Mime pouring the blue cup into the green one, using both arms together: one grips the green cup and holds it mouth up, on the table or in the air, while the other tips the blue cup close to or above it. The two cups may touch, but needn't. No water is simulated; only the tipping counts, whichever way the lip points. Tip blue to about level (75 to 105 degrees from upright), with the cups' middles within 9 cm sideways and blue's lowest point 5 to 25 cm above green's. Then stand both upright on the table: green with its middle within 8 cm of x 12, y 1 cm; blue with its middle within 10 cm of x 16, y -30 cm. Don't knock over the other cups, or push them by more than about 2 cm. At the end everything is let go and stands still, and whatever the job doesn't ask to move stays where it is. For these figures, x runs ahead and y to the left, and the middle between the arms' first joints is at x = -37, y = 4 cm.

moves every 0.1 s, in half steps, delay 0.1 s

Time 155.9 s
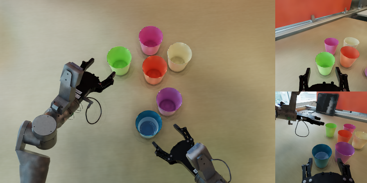C570 R519739303439531573577499564071e607697193 L477738355553531579583500444071e424730224

R493498493
hold
hold
hold
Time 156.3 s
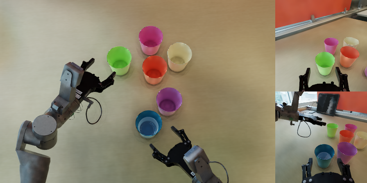C570 R518739302439531573577500564071e606698193 L478739355553531579583500444071e424730223

hold
R500510500 L502510498
R502520500 L506518495
R504544504 L511546493
R501560508 L515566493
R488576519 L519584508
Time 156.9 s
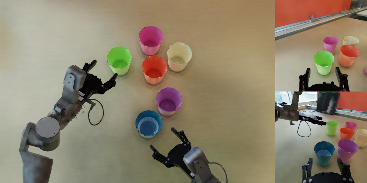C570 R519746303439531573577500564071e604701194 L480745355553530579583500444071e426731224

R475580532 L526588526
R464564545 L533570545
R457546555 L536552553
R462522549 L530524549
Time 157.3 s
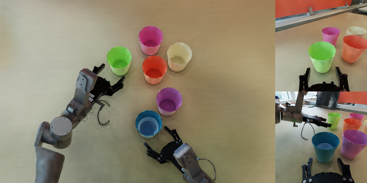C570 R513760310439532573577500564071e598711199 L486759362553530579583500444071e430731229

R471508538 L523510536e504490545
R482498523 L514500523e492492529
R489498513 L507500513
R496500506 L500502506
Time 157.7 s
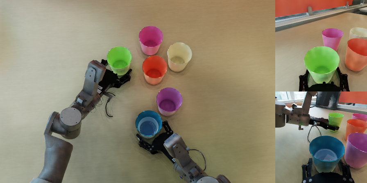C570 R508761315439531573577500564071e593716203 L489760367553530579583500444071e432730236

L496500504
hold
hold
hold
R500500500500500500482 L498500500500500500482
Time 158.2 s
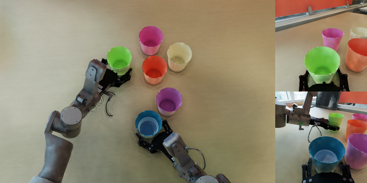C570 R508761315439531573577500564071e593717204 L489760367553530579583500444071e432729237

R500500500500500500482 L498500500500500502482
R500500500500500500488 L498500500500500502488
R500500500500500500488 L498500500500500500488
R500500500500500500488 L500500500500500500488
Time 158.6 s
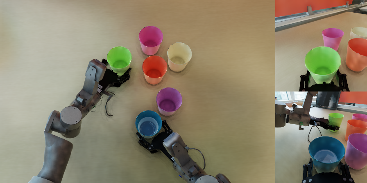C570 R508761315439531573577500564065e593716204 L489760367553531579583500444065e431729237

R500488500 L500492500
R500478500 L500482498
R500446502 L503466482500504500490
R502424502 L507458466500508500490
R502400504 L513470435500516500490
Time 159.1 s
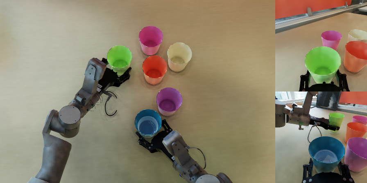C570 R508753315439532573577500564065e595715203 L490755365555531577581500442065e429729234

R504394504 L519486411500522498490e450500450
R512396525502498502490 L519516411500522500490e454498452
R520404546 L518532423500520502490
R530428581504498500490 L512538451498512500490
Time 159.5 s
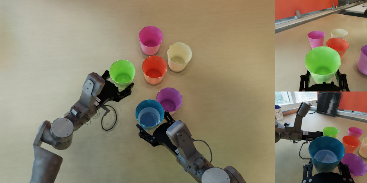C570 R510735319438533571576502565065e598714207 L493755349566531569572501431065e422729227

R530446601506496500490 L506538474
R521472612506496498490 L503526488
R507482615504496498490 L503516492
R479488609 L502506498
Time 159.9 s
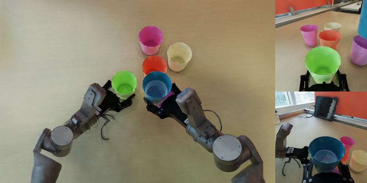C570 R513730338436532569573501568065e596719223 L494760346567531567571500430065e421729225

R461486605504496500490 L502504498
R441486590504494502490 L504502498
R435488581502496502490 L504500498
R445488554 L504500498
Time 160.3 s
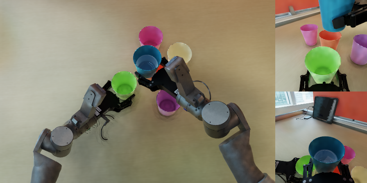C570 R503730356434532568572501570065e589722241 L494760346567531567571500430065e421729225

R463488535502498500490
R484492519
R495494508
R500496502
